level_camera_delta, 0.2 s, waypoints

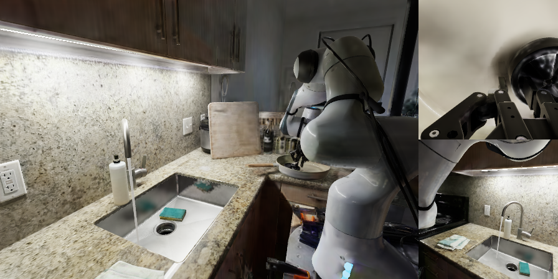R 517 433 1102, 0 97 25, -100 -1 3, 25. Camera 474, 0 25 97, 100 1 0

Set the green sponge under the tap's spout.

R470436490500499500499
